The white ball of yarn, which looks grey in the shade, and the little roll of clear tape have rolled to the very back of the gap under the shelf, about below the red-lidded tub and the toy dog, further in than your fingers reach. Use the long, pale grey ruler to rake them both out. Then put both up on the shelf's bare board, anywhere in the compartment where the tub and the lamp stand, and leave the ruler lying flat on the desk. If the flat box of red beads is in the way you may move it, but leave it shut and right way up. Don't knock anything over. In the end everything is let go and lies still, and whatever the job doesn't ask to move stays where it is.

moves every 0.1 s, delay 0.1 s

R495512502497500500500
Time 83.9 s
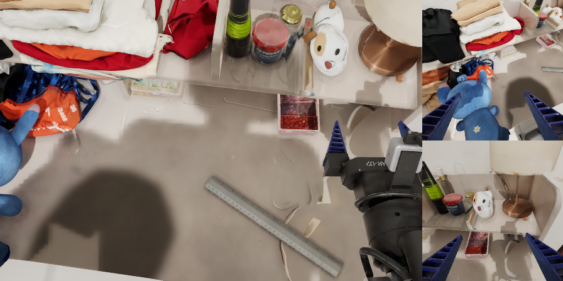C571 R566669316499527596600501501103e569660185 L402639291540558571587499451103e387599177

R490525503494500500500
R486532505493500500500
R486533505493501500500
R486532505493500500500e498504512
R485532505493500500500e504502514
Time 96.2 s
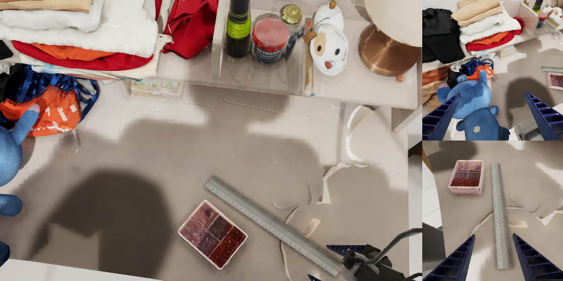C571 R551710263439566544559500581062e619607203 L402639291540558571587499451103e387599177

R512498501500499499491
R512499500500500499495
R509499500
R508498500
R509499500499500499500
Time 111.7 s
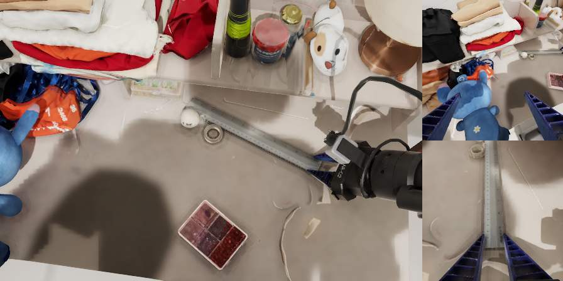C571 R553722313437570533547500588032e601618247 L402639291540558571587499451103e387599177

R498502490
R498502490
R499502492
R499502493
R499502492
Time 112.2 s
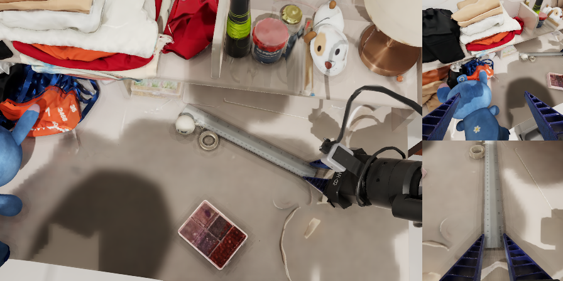C571 R551722309437570533547500588032e603617245 L402639291540558571587499451103e387599177

R499502492
R500502493
R502502496
R503502498
R503502499
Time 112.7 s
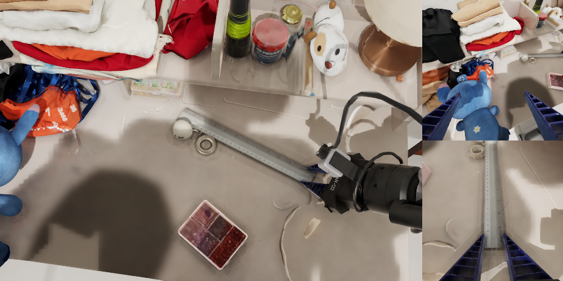C571 R550722307437571533547500588032e604617245 L402639291540558571587499451103e387599177

R503502499
R503501499
R502501499
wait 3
R506501502
R512501505
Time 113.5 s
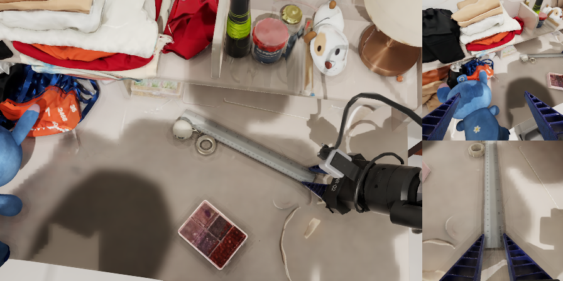C571 R551723307438571533547500589032e604617245 L402639291540558571587499451103e387599177

R512502508
R508502508
R503501504501500501518
R501500502501500500518
R499500500500501500515
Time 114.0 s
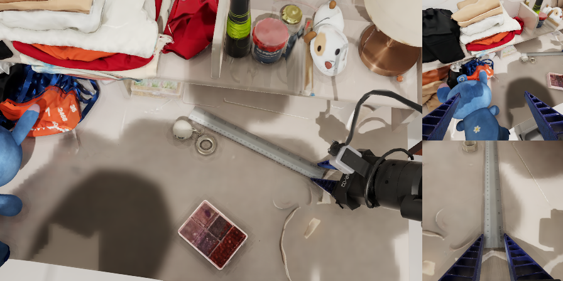C571 R555724309438571533546499589047e603619245 L402639291540558571587499451103e387599177

hold
hold
hold
hold
R499487499
R497474498
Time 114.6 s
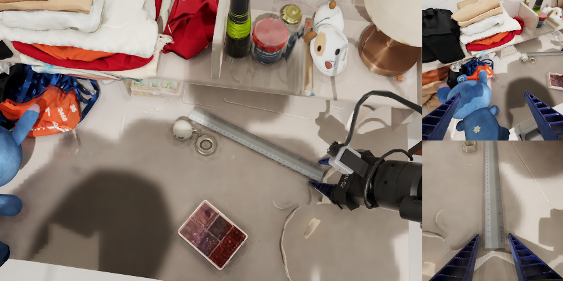C571 R555723309438571534547500588049e603618244 L402639291540558571587499451103e387599177

R488470500501502501500
R478473500501504501500
R469483502501507501500
R465490506501510501500
R464495504500511502500
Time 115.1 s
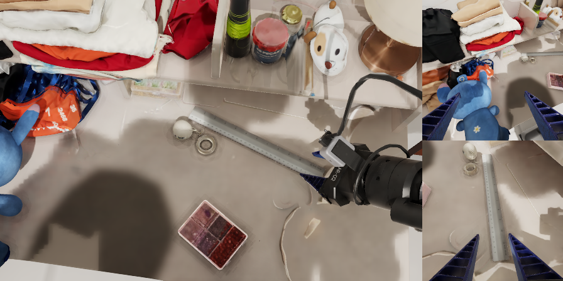C571 R547712311441570541556499583049e606609245 L402639291540558571587499451103e387599177

R463495504501510502507
R462495505501511502507
R461494506501511502500
R461493506502511502500
R462493506502511502500
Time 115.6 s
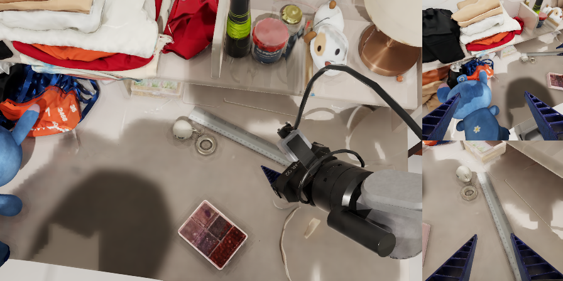C571 R528709315452568556574498567056e600613251 L402639291540558571587499451103e387599177

R462495505501511502500
R463495506501511502506
R466495504501510502506
R472496503501508501500
R478497503500507501500
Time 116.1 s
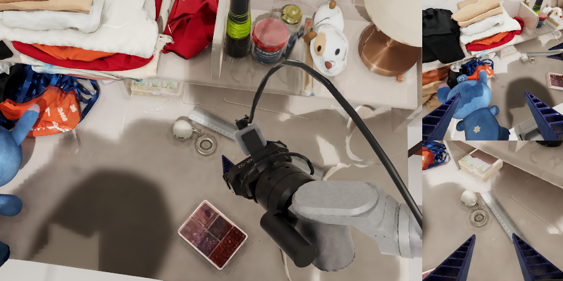C571 R512707317461565565585499553061e590620257 L402639291540558571587499451103e387599177

R486498502500505501500e489512501
R489498503501504501500e492512500
R490500502500504501500
R489498502500503501500
R492499502500503500500
